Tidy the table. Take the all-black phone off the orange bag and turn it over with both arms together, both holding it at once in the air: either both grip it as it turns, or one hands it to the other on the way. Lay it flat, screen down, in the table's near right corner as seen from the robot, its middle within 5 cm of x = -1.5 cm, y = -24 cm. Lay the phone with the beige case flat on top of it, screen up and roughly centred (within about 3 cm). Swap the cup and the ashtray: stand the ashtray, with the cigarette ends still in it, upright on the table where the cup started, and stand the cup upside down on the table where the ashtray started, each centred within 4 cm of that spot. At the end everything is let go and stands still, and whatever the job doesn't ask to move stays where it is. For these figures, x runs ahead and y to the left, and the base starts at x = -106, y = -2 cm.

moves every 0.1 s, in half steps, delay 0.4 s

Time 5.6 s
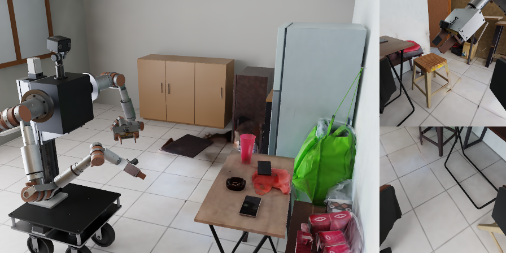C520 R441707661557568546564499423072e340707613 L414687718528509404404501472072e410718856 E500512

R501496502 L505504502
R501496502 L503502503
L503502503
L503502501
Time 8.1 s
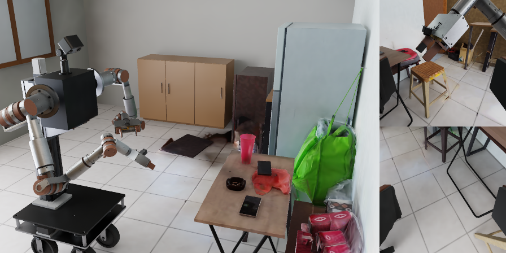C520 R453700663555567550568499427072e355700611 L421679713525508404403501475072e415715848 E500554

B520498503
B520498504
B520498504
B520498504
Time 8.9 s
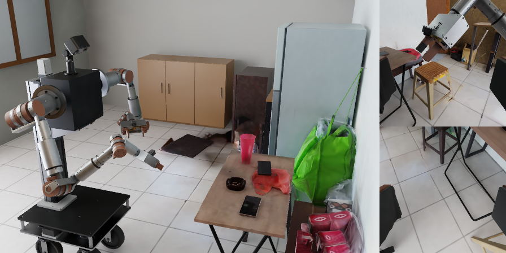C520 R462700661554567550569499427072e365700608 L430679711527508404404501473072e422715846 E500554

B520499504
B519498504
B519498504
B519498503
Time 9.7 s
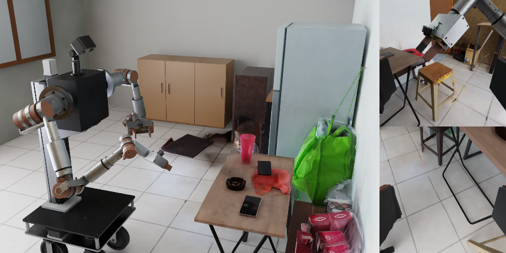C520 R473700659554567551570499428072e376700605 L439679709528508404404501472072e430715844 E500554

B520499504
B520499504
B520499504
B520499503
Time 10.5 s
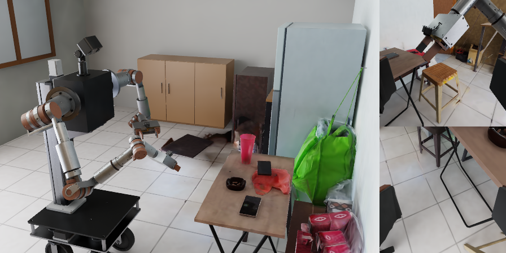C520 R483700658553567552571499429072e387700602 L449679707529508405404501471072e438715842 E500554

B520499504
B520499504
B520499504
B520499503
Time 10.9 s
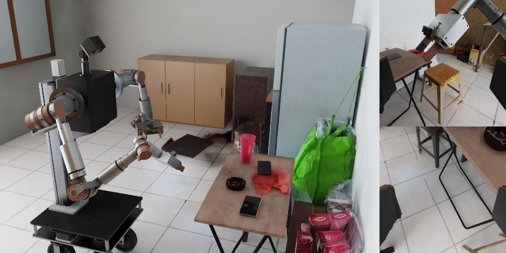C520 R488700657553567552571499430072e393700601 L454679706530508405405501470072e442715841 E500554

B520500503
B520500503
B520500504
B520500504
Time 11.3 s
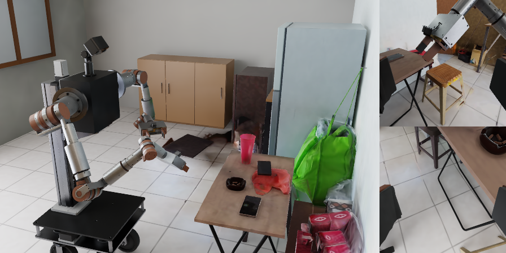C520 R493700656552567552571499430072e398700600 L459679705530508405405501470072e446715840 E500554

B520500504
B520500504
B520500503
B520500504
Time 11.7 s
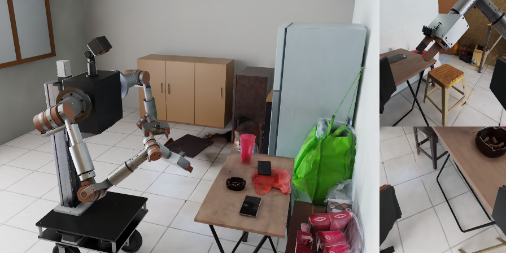C520 R498700655552567553572499430072e403700598 L463679704531508405405501469072e450715839 E500554

B520501504
B520501504
B520501503
B520500503
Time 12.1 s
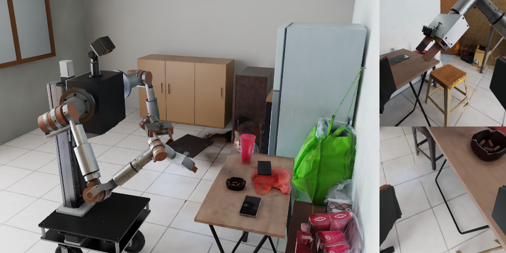C520 R503700655552567553572499431072e409700597 L468679703532508405405501468072e454715838 E500554

B520500503
B520500504
B520501504
B519501504
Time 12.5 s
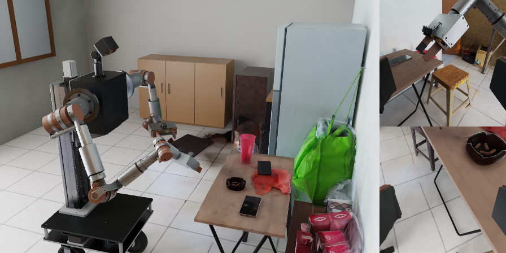C520 R509700654551567553573499431072e415700596 L473679702532508406405501468072e458715837 E500554

B519501504
B520500504
B520500503
B520500503
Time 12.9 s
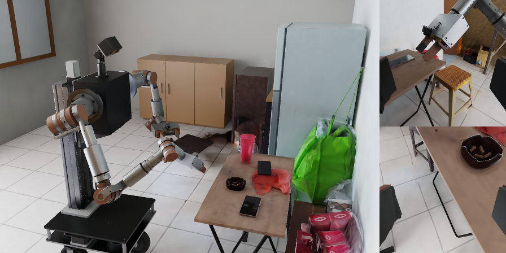C520 R514700654551567554573499432072e420700595 L478679702533508406406501467072e462715836 E500554

B520500503
B520501504
B520501504
B520501504
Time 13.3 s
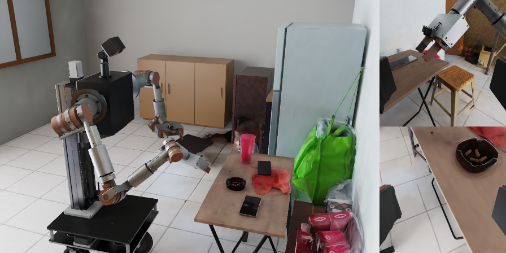C520 R519700653551567554574499432072e426700594 L483679701533508406406501467072e466715835 E500554

B520500504
B520500503
B520500503
B520500503
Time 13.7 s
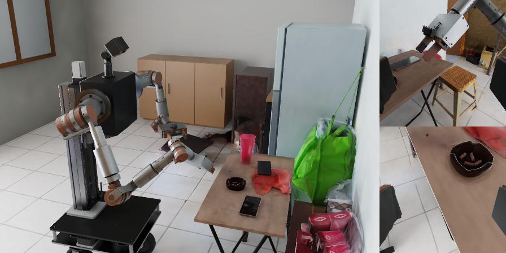C520 R524700653550567554574499433072e431700592 L488679700534508406406501466072e470715834 E500554

B520501504
B520501504
B520501504
B520500504
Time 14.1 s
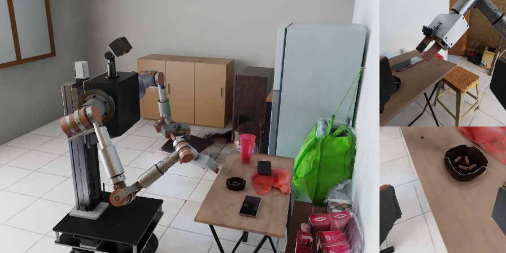C520 R529700652550567555575499433072e437700591 L493679699535508406406501465072e474715834 E500554

B520500503
B520500503
B520500504
B520501504
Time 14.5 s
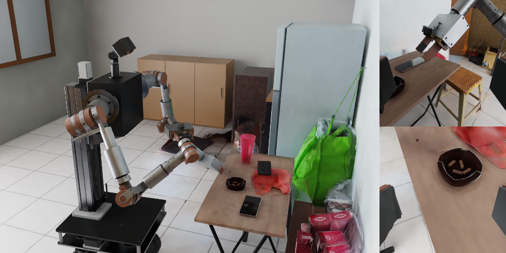C520 R535700652549567555575499434072e443700590 L498679699535508407406501465072e478715833 E500554

B520501504
B520501504
B520500503
B520500503
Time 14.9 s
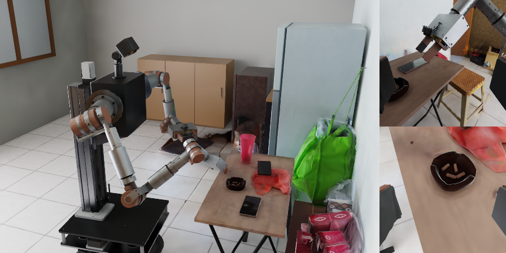C520 R540700651549567555575499434072e449700589 L503679698536508407407501464072e482715832 E500554

B520500503
B519500503
B520500504
B520500504
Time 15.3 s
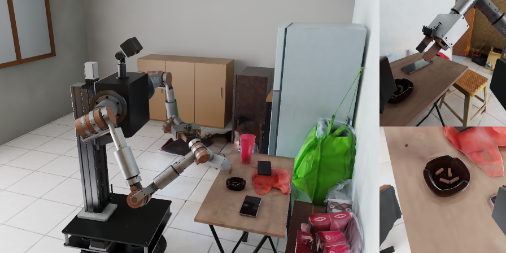C520 R545700651549567556576499435072e454700589 L507679698536508407407501464072e486715831 E500554

B520501504
B520501504
B520501503
B520500503
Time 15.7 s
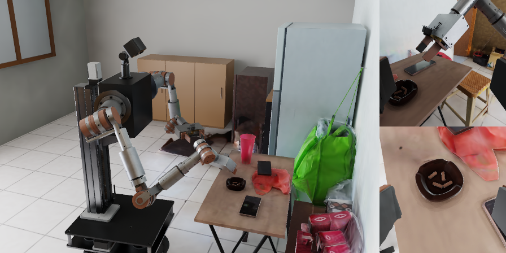C520 R550700651548567556576499435072e459700588 L512679697537508407407501463072e490715831 E500554

B520500503
B520500504
B520500504
B519501504
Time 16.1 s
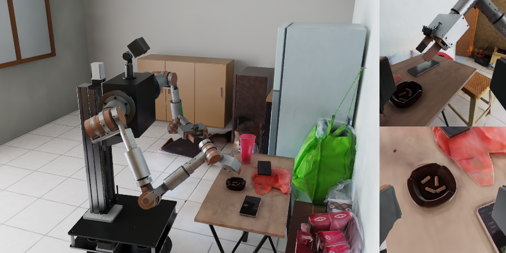C520 R555700651548567556577499436072e465700587 L517679697538508408407501462072e494715830 E500554

B519501504
B519501503
B520500504
B520500504
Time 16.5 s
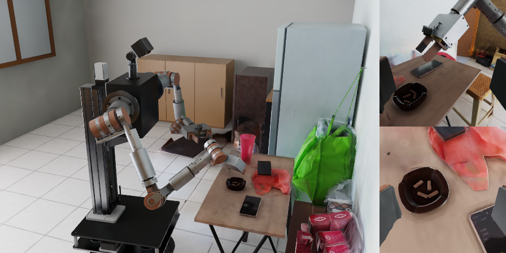C520 R561700650548567557577499436072e471700586 L522679696538508408408501462072e498715829 E500554

B520500504
B520500503
B520500503
B520500503
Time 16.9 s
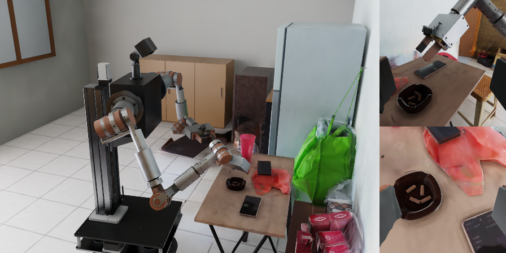C520 R566700650547567557577499437072e476700585 L527679696539508408408501461072e502715829 E500554

B520500504
B520501504
B520501504
B515501503
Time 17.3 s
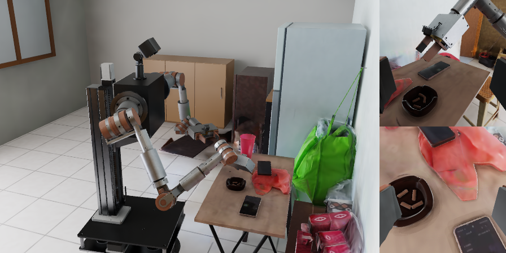C520 R571700650547567557578499437072e482700584 L532679695539508408408501461072e506715828 E500554

B510501502
B505501501
hold
hold
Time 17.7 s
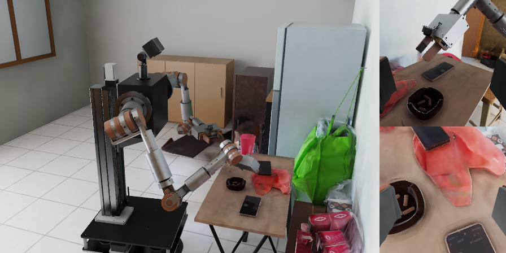C520 R576700650547567557578499438072e487700584 L537679695540508409408501460072e510715828 E500554

hold
R502510498496496501500e505494495
R502534491483482507500e525474483
R503560475470468514500e547450471
R505568452465462517500e556434461
R503564430463464519500e555428457
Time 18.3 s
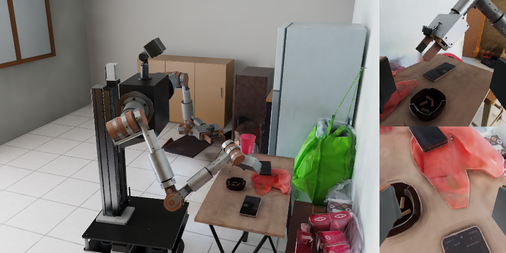C520 R578702650546568557579499439072e491698582 L538679695540508409408501460072e511715828 E500554

R502548424469470518500e544434463
R502524447482482512500e528456476
R502506477493496503500e510482490
R501500496
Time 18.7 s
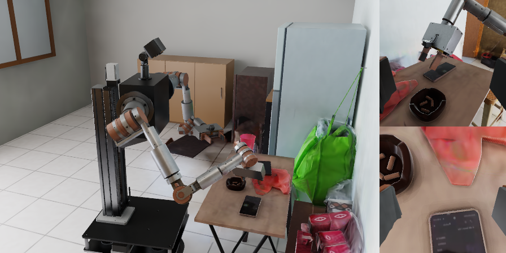C520 R577714642525583549591497459072e497691578 L538679695540508409408501460072e511715828 E500554

hold
hold
hold
R504504509500500500472
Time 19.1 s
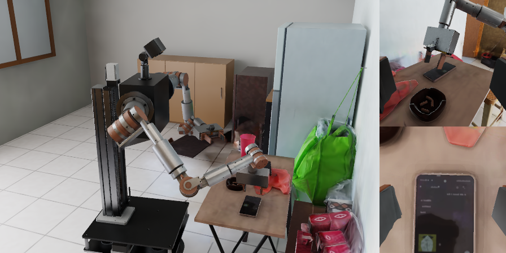C520 R578719633514590541595500469072e503682573 L538679695540508409408501460072e511715828 E500554

R506510519500500500472
R507512525500500500490
R507512525
R507510525
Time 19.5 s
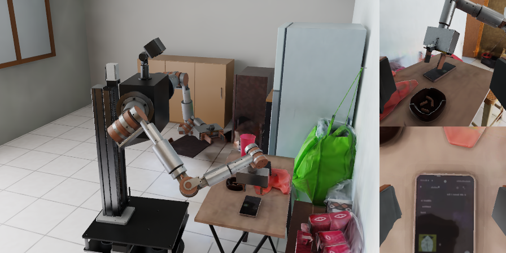C520 R578719634514590541595499469063e503683574 L538679695540508409408501460072e511715828 E500554

R506510523
R506510523
R506510523
R507512525
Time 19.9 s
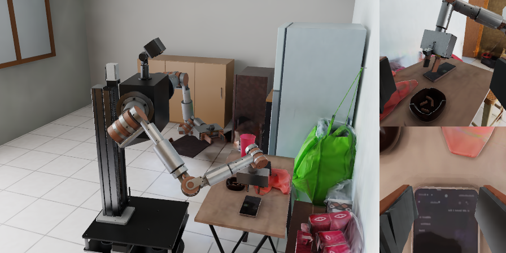C520 R579722639514590541595499469045e504684578 L538679695540508409408501460072e511715828 E500554

R509512525
R509512525
R506510523500502500500
R502516512
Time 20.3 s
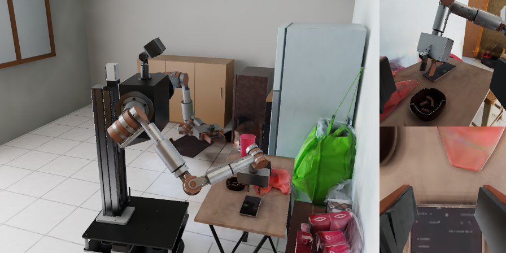C520 R581725643514590541595499469045e505684581 L538679695540508409408501460072e511715828 E500554

R499524504
R498528500
R500520498
R499508496
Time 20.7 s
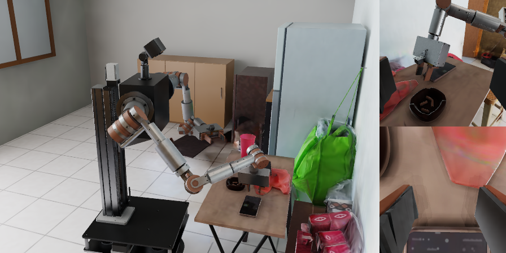C520 R582727648515590541595499468045e506685585 L538679695540508409408501460072e511715828 E500554

R497500493
R493498483
R491500475
R495500472502504500500
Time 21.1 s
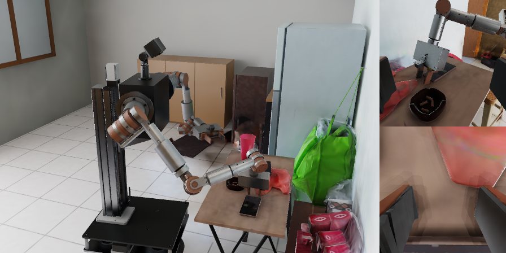C520 R582731648515590541595499468045e505686585 L538679695540508409408501460072e511715828 E500554

R497500472504506499500
R498500478504506499500
R498500478504506499500
R497500474504508499500
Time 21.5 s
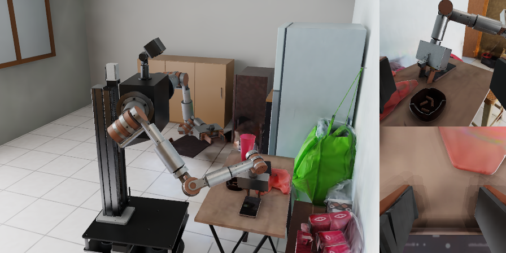C520 R581732644515590541595499468045e503687582 L538679695540508409408501460072e511715828 E500554

R498502480502506500500
R496502478502506500500
R495500474504508499500
R496500476502508500500
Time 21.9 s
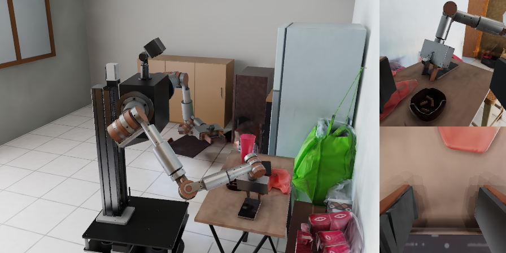C520 R581731640518588543593499464045e500688578 L538679695540508409408501460072e511715828 E500554

R496500478502508500500
R495500474504508497500
R496502478504506497500
R496502478502506500500
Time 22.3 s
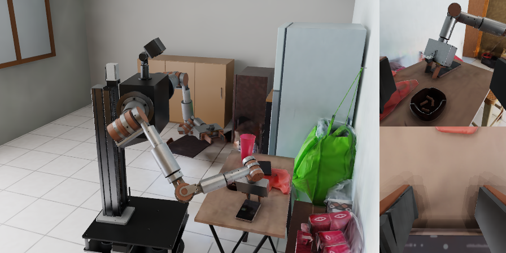C520 R580732635521587544591500458045e496690574 L538679695540508409409501460072e511715828 E500554

R493500475504508499500
R494500481504506497500
R492502479502506500500
R491500475502506500500
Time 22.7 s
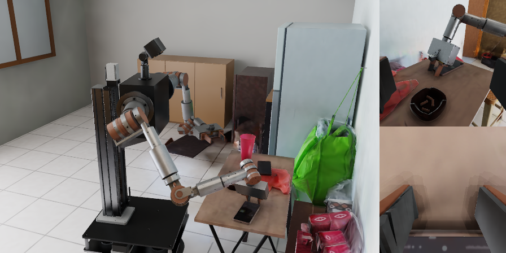C520 R580732631524586545589499454045e493691571 L538679695540508409409501460072e511715828 E500554

R492500481
R490502481504500497500
R488500478
R488502480
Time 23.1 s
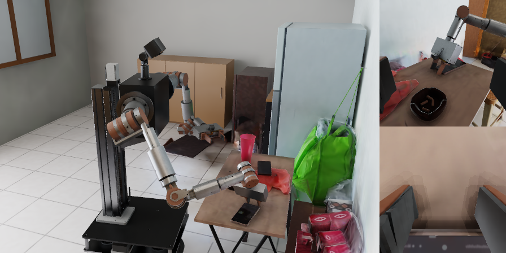C520 R579731627527585546587500450045e490692568 L538679695540508409409501459072e511715828 E500554

R489500482504500499500
R488500478
R490502481
R491500483502500498500
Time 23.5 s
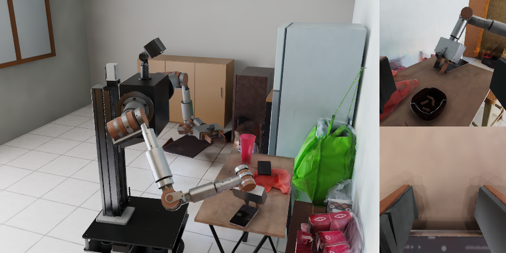C520 R577731623528583548586500450045e486692564 L538679696541508409409501459072e511715828 E500554

R486498478504500497500
R489502482
R497502492
hold
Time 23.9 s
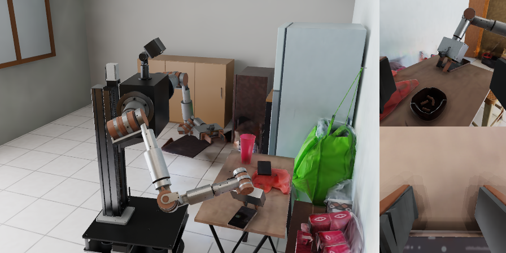C520 R575731620529582549586500450045e483692561 L538679696541508409409501459072e511715828 E500554

hold
hold
R503498506
R506494513
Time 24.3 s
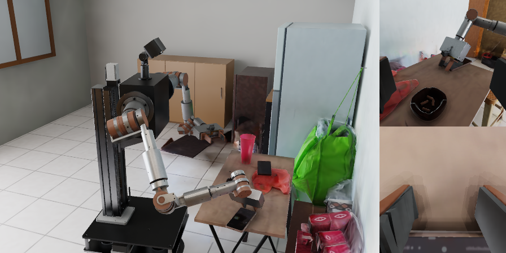C520 R573731617529581550586500450045e480692559 L538679696541508409409501459072e511715828 E500554

R506470511
R505446507
R516434519
R523432534
R517458525
R508486509
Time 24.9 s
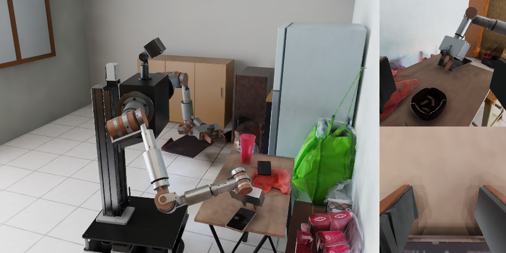C520 R573728618529582550586500450045e482692560 L538679695541508409409501459072e511715828 E500554

hold
hold
hold
L506500501501502496500e514492510
